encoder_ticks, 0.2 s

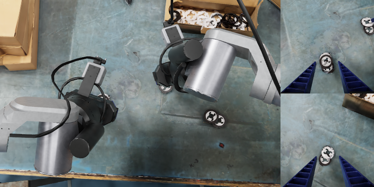R joints 77 -167 -94 -98 -89 60 -41, 458 -50 53, 33 22 -92, 39 -92 -8, 55. L joints 80 145 91 -138 59 64 7, 377 125 56, 52 -16 -84, -28 -96 0, 55. Camera 152 19 862, 29 1 -96, 5 -100 1
2919,153,978,935,1037,2728,1586,55,2964,3692,3078,474,2721,2773,2124,55

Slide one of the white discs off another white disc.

2919,151,979,938,1035,2728,1585,54,2964,3692,3078,474,2720,2774,2122,54
